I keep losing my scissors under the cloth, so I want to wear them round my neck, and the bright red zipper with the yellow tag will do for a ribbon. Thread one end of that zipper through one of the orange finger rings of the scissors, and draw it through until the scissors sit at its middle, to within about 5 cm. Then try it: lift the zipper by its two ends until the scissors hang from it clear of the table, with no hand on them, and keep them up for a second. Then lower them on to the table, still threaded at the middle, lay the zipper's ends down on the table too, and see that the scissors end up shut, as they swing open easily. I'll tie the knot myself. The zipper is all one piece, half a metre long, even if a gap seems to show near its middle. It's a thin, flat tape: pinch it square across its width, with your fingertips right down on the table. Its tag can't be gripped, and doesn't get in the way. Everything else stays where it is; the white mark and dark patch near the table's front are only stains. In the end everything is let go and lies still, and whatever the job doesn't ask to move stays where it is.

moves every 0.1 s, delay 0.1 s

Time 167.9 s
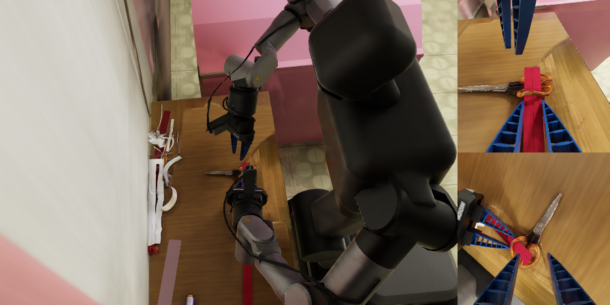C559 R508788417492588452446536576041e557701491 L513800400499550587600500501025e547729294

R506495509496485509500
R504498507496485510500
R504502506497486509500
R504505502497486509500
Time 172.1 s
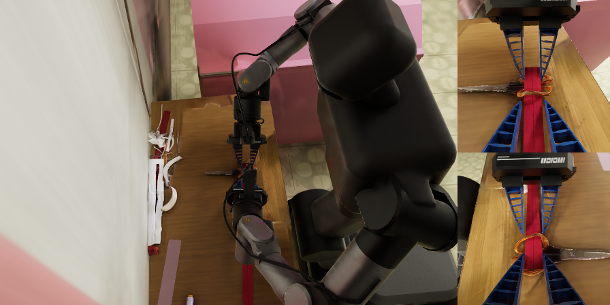C559 R514798410500571429400500499026e564713485 L513800400499550587600500501041e547729294

hold
hold
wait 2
R500499504 L500498496498500500500
R500499507 L500496492495500500500
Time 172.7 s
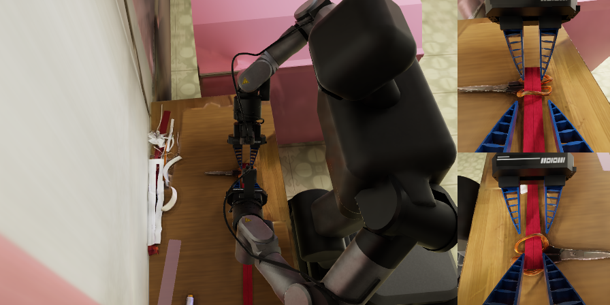C559 R514798410500571429400499499026e564712485 L514799400499551586600499501042e545727292

R500497517 L500491482489500501500
R500495524 L501487475485501501500
R499496530 L500489467485503502500
R500496532 L500493462485503502500
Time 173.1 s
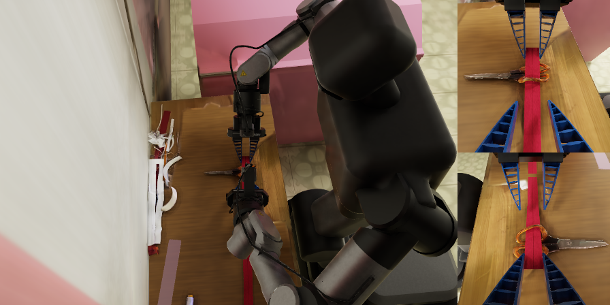C559 R514796417500570429400499499026e565710487 L514796392499563577600498502042e537718287

R500497522 L500498473490501501500
R500498521 L500500476492501501500e503492489
R501497526 L501503467490501500500
R500498527500500499500 L499502469491500501500
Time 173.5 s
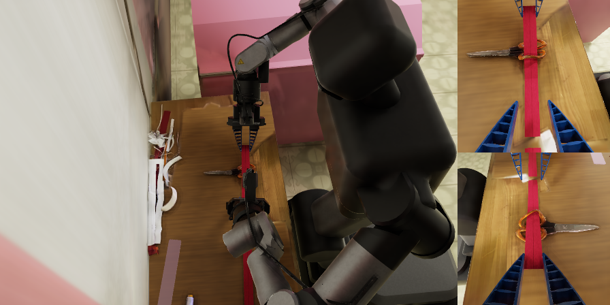C559 R514795429500570429400499499026e566707489 L514795378500576565600499501042e534708281

R500498527 L499501470491500501500
R499497530499501500500 L500501466489500500500
R498498527e503501499 L499502468490500500500
R500499527e501502499 L500502469491500500500
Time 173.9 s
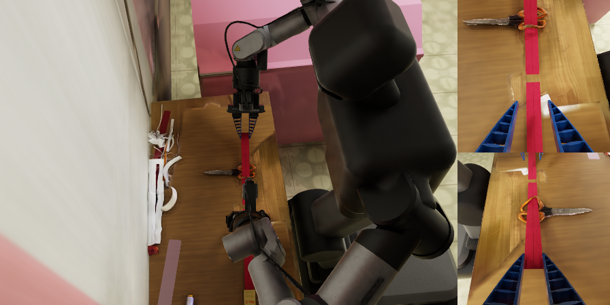C559 R513794438501570428400500499026e566705490 L514795367500583555600500501042e535704276

R499498526499500500500 L501503467491500500500
R499498525 L500502470491500500500
R497498514 L500501483495500500500
R498498512 L500501486496501501500e505500496
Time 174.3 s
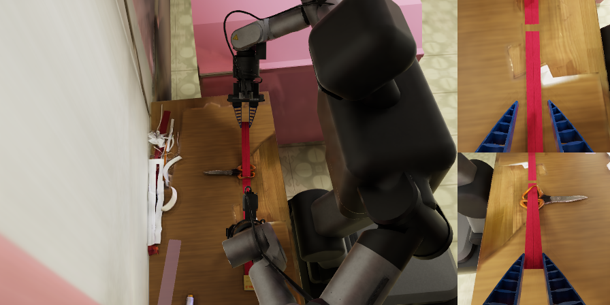C559 R514793449501569428400500499025e566706489 L514796355500590545600500501042e536700273

R499498513 L501502483495500500500e505500495
R498498513 L500501485496500500500
R498498510 L499500488496500500500
R498499508 L499500489497500500500
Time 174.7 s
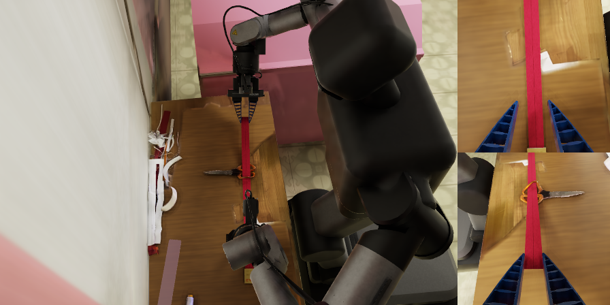C559 R514793453501569428400500499025e565705490 L514797349500592539600500501042e537699272

R499499506499500500500 L500501491498500500500
R499499505e493494503 L501501492498500500500
R499499504e493492503 L501501493
R501500506 L500501493498500500500
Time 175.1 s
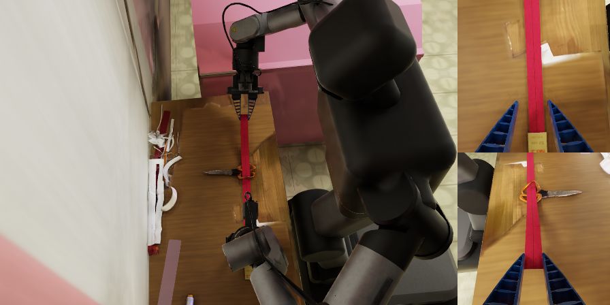C559 R513792456501568427400500499025e563704490 L514797347500593537600500501042e537698271

R500500504 L501501493
R499500504 L501501494498500500500
R499500503 L501501495
R500500500 L500500498
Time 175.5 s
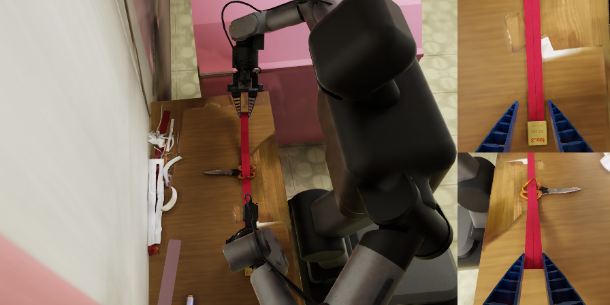C559 R513792458501569427400500499025e562704490 L514797345500594535600500501042e537697271

hold
hold
L501501498
hold
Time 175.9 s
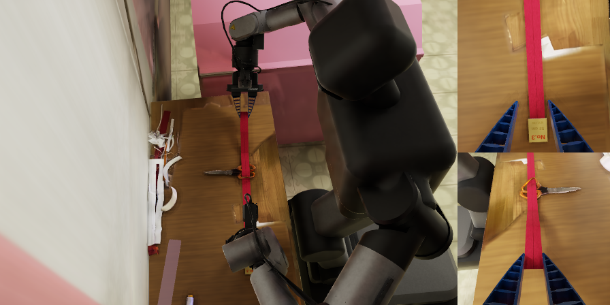C559 R513792457501569427400500499025e562704490 L514797345500594535600500501042e537697271

hold
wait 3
L501506500497499500500
L502511501495499500500
L504512503495499500500
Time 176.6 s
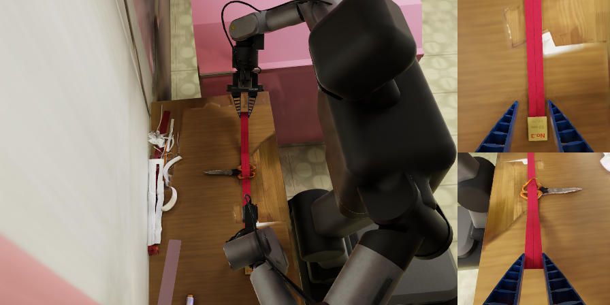C559 R513792457501568427400500499025e562704490 L514799344499595531600500502042e536699272

L503510502496499500500
L502506502
L501505501
L500506501499499500500
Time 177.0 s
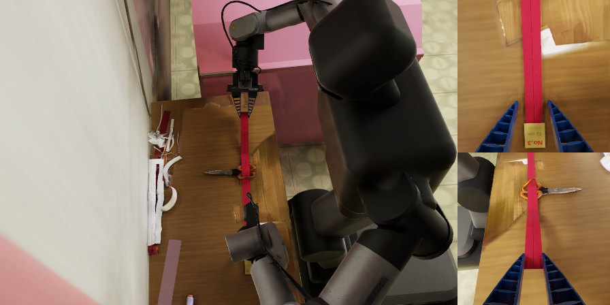C559 R513792457501568427400500499025e562704490 L515802344499596527600500503042e535701274

L501506502
L501506502
L501506501
L500504502
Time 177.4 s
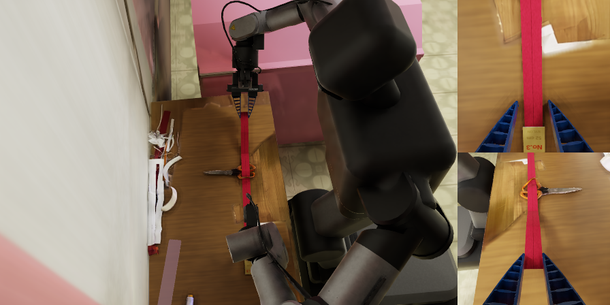C559 R513792457501568427400500499025e562704490 L515804344499596526600500504042e535702275

L500503502
L501503501
L500500500
L500500500
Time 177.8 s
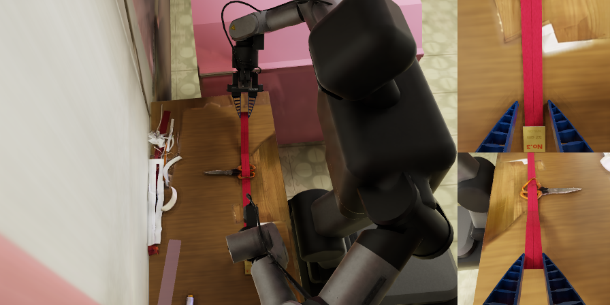C559 R513792457501568427400500499025e562704490 L515804344499596526600500504042e535702275

L500496500
L499496501
L498497501
L498498501
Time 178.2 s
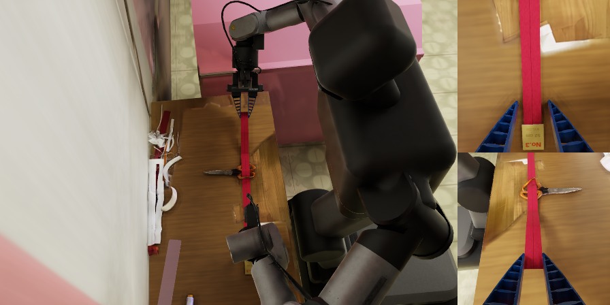C559 R513792457501568427400500499026e562704490 L515803344499596527600500504042e535702275

hold
L498499501
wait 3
L500501500
L499503500499500500500
L499503500
hold
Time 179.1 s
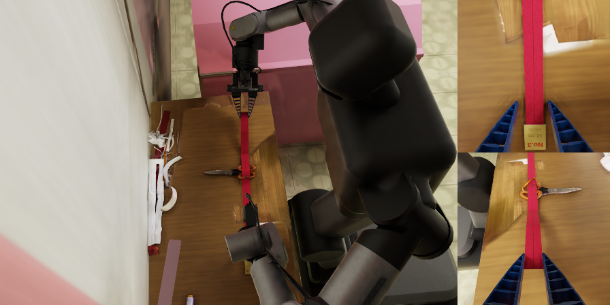C559 R513792457501568427400500499025e562704490 L514803344499596526600500504042e535702275

hold
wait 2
L501499500500500500495
L501498500500500500495
L500499500500500500494
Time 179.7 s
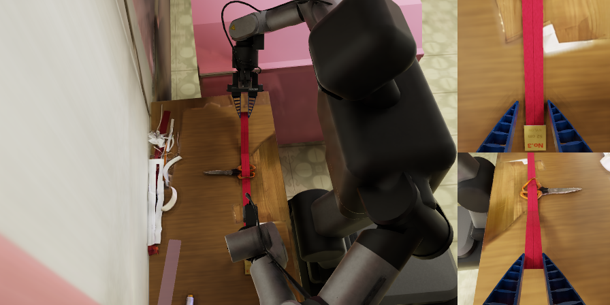C559 R513792457501568427400500499026e562704490 L515803344499597526600500504040e535702275

L499500499500500500494
L500500499500500500494
L500499500500500500494
L500499500500500500494
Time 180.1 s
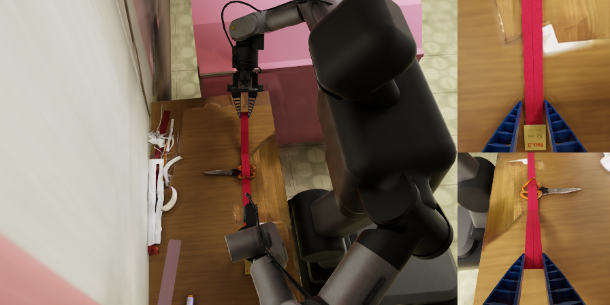C559 R513792457501568427400500499025e562704490 L515803344499597526600500504030e535702275

L500500500500500500494
L500500500500500500494
L500500500500500500494
L500500500500500500494
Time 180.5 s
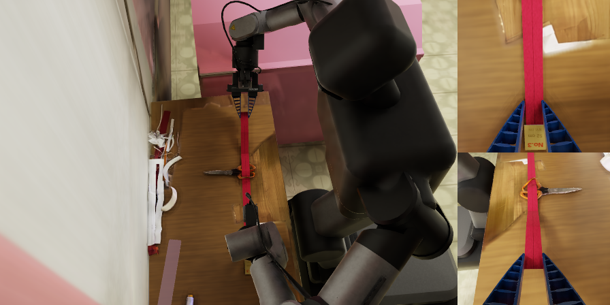C559 R513792457501568427400500499026e562704490 L515803344499597526600500503022e535702275

L500500500500500500494
L500500500500500500494
L500500500500500500494
L500500500500500500495
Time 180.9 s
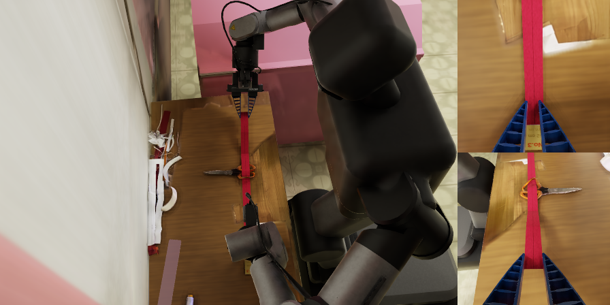C559 R513792457501568427400500499026e562704490 L515803344499597526600500503013e535702275

L500500500500500500495
L500500500500500500495
L500500500500500500495
hold
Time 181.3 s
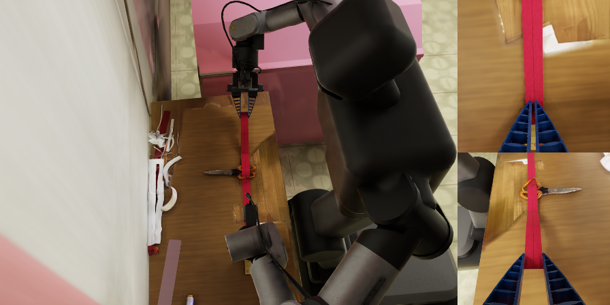C559 R513792457501568427400500499026e562704490 L515803344499597526600500503002e535702275

hold
hold
L500500500500500500538
L500499500500500500538
L500499500500500500526
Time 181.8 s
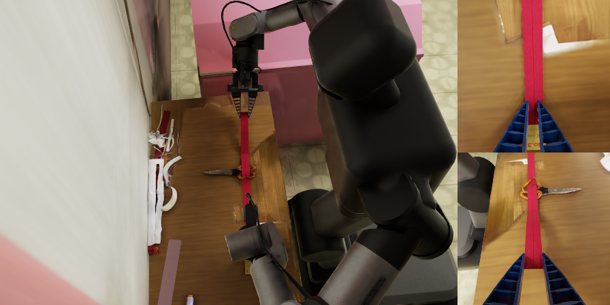C559 R513792457501568427400500499026e562704490 L515803344499597526600500503022e535702275

L500499500500500500507
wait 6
L500502500
L501504500
L501503501
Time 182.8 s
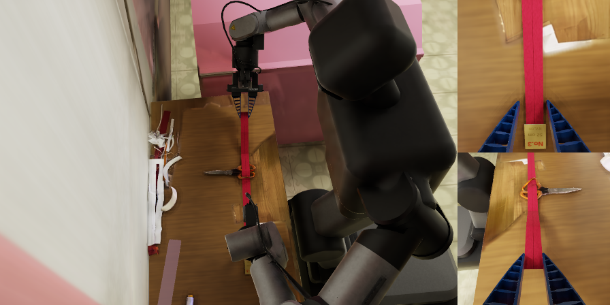C559 R513792457501568427400500499026e562704490 L514803344499597526600500504038e535702275

L502502501
L501501501
L501501500
L501501500
L501501500
L501501500
hold
L501501501500500500495
L501501501500500500495
L500500500500500500494
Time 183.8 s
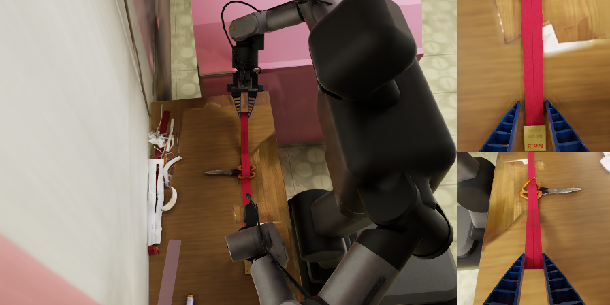C559 R513792457501568427400500499026e562704490 L515804344499597526600500503034e535702275

L500500500500500500494
L500500500500500500494
L500500500500500500494
L500500500500500500494
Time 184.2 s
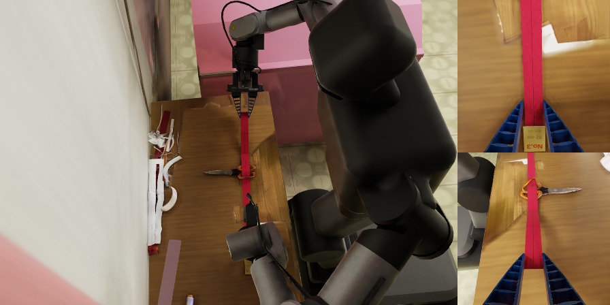C559 R513792457501568427400500499026e562704490 L515804344499597526600500503026e535702275

L500500500500500500494
L500500500500500500495
L500500500500500500495
L500500500500500500507
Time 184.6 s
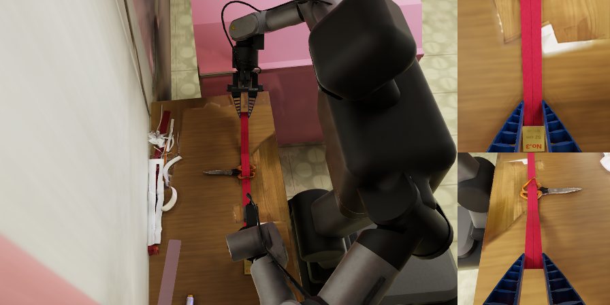C559 R513792457501568427400500499026e562704490 L515804344499597526600500503024e535702275

hold
hold
hold
R500499500501500500500 L500491501497500500500
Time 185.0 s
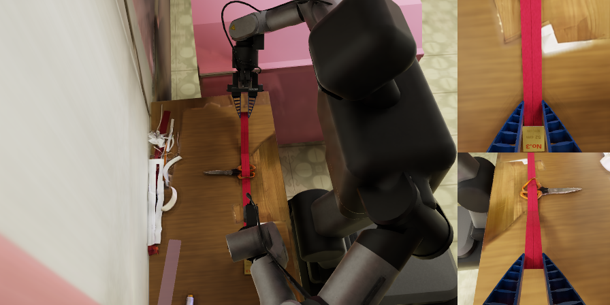C559 R513792457501568427400500499026e562703490 L515804344499597526600500503024e534702276

R500499500502500500500 L500483501495500500500
R500495501504499501500 L498473506494501501500
R500491500505499501500 L498467506492501501500
R500479499505499500500 L498464508492502501500
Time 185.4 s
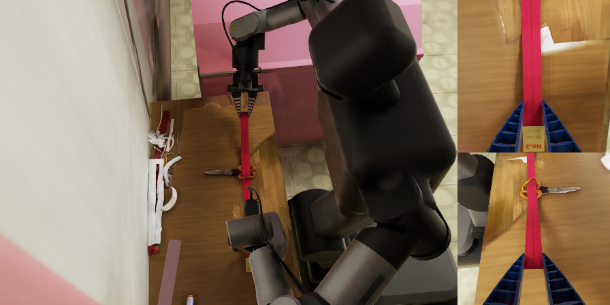C559 R513791457500571429400500499026e563700492 L515796344499598517600500504024e531699277

R501471500505499500500 L497463507491502500500
R500465500505499500500 L497461507490501500500
R502463499505499500500 L497460507490501501500
R502461499503499500500 L498460505495502501500
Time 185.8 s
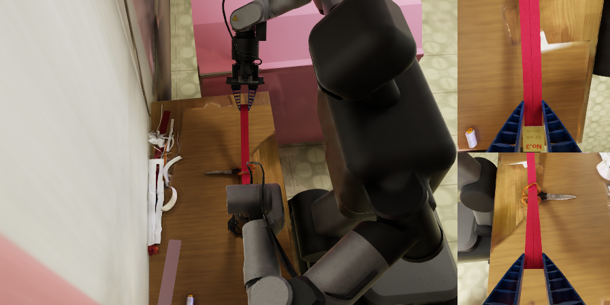C559 R512777456501576435400499498026e566686496 L516779346501600501600499503024e523690284

R503461500 L497459504e490463504
R502462501 L497459500e493458500
R502463500 L496460499
R503465500 L497462500
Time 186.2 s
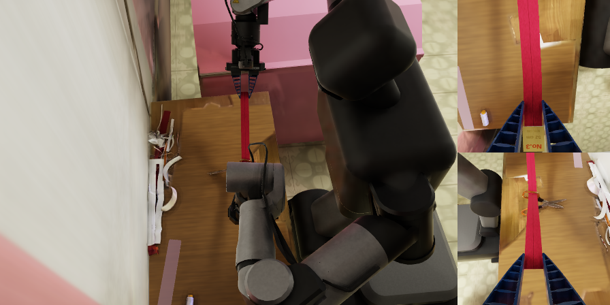C559 R512762457501576435400499498026e567673498 L516765347501600500600499502024e519679287

R504465500 L497462500
R503466499 L498464500e501463501
R501468499 L498465500e503460502
R500472499 L497469499
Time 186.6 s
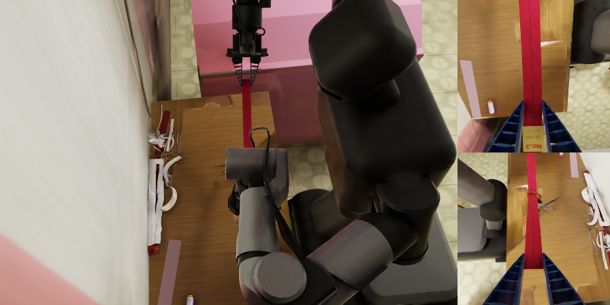C559 R513746457502576435400501498026e572667498 L515748347501600500600499502024e520667286

R499475499 L498474500
R500487498 L498485500
R500497498 L498495500e502489501
R501501498 Le501492501
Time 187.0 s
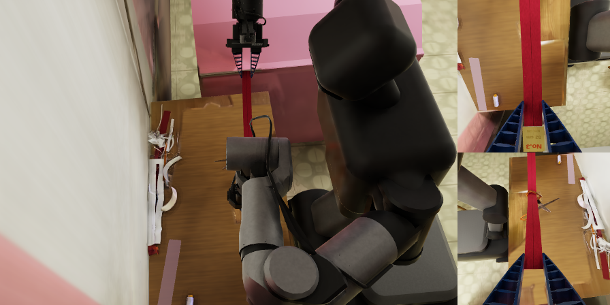C559 R513739457501576435400500498026e575667498 L515742348500600501600500502024e520660286

L499499498
hold
hold
hold
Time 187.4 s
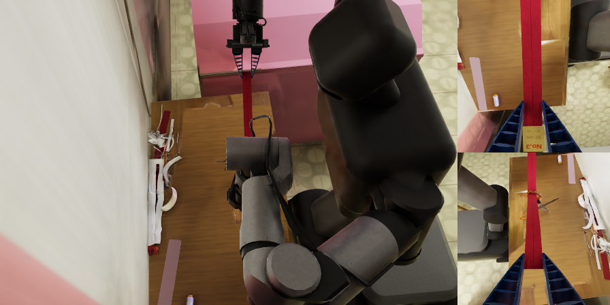C559 R513740456501576435400500498026e575667498 L515742347500600500600500502024e521659286

hold
hold
hold
hold
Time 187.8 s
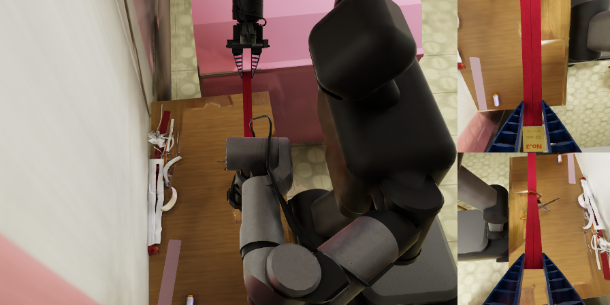C559 R513740456501576435400500498026e575667498 L515742347500600500600500502024e521659286

hold
hold
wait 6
R500510500 L500510500
R500521500 L500521500
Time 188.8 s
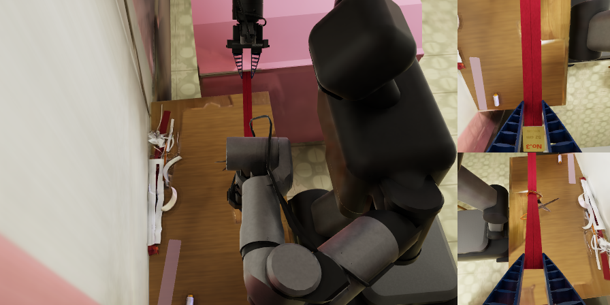C559 R513740456501576436400500498026e574667498 L515742347499600500600501502024e521659286

R501529501 L502531500
R500532500 L502534500e495507507
R501532500 L503534500e494505509
R501531500 L500532499
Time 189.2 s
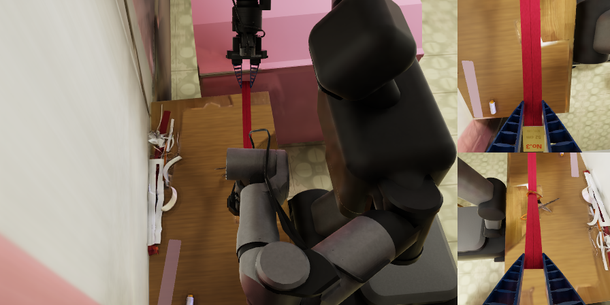C559 R513754456501577436400500497026e570668498 L515755347499600500600501502024e519664288

R500531500 L501533500
R499531500 L502533500
R498530500 L502532500
R498529499 L502531500
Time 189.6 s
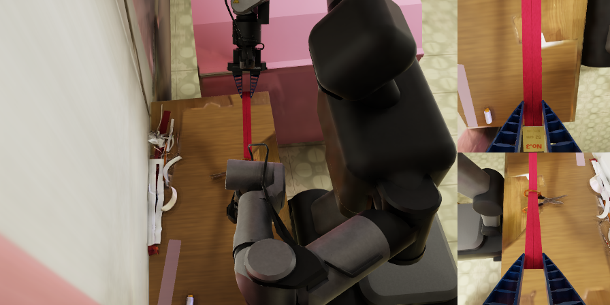C559 R514765457502577436400501498026e565671498 L514767347499600500600501502024e517670290

R498528498 L502531500
R498528498 L502531500
R498528498 L502531500
R498529498 L503531500
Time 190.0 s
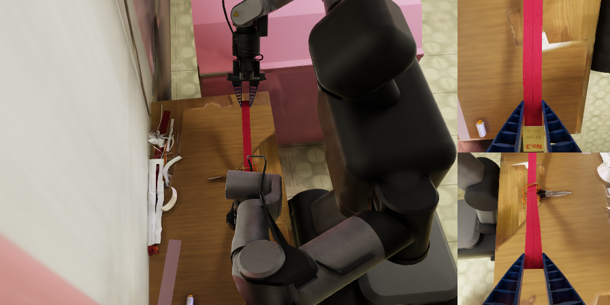C559 R514779457502577436400500498026e565685496 L514781347499600500600501502024e517679291

R498529500497501500500 L503530498505499500500
R499530502494501500500 L502530496510499500500
R499528503493500500500 L502528493510499499500e519524473
R498524501494501500500 L502523495508499499500e518523478
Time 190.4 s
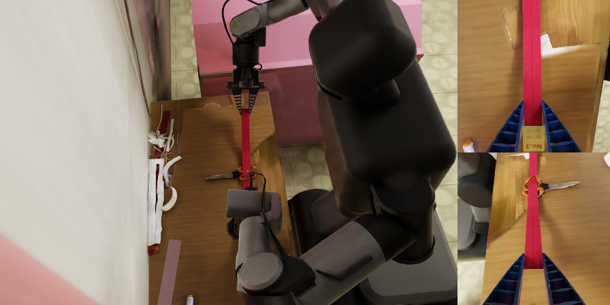C559 R514790458502573432400500497026e563696493 L514791346499600509600501501024e519685288

R496519500495501500500 L502518498507499499500
R498511500497500500500 L501511499504500500500
R498508500498500500500 L500509499504499500500
R499509500497500500500 L501510500504499500500
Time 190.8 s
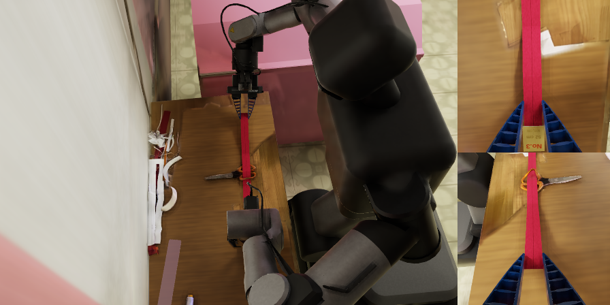C559 R513796459501570428400500498026e559705489 L515797346499598518600501502024e524691282

R500510499 L501510497503500500500
R499508499 L501508499503500500500
R499506499498500500500 L501507498502499500500e507508494
R499505499 L501506499502500500500e507508495
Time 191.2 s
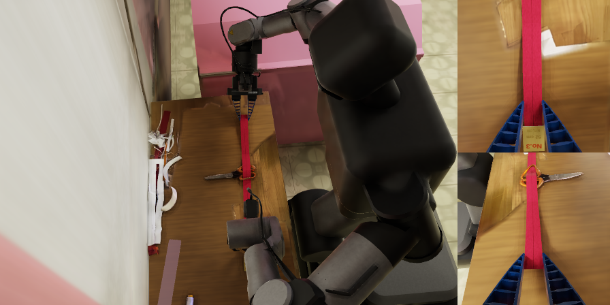C559 R513800459501568426400500498026e556709486 L515800345499597522600501502024e526693280

R499505499 L500505500
R500505499498500500500e489502496 L499505500502499500500
R500505499e487503494 L500505500503500500500
R500504500 L500504500
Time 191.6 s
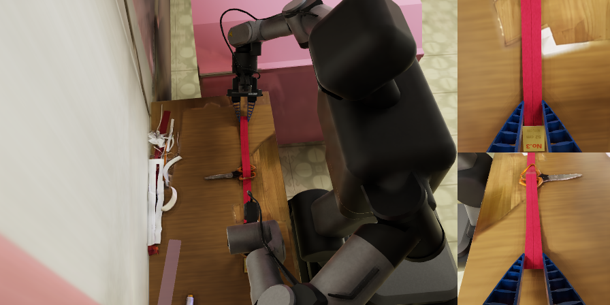C559 R513802459501566425400499498026e553711484 L515802345499597525600501502024e528695278

R499501498 L501502500
hold
hold
L502501501
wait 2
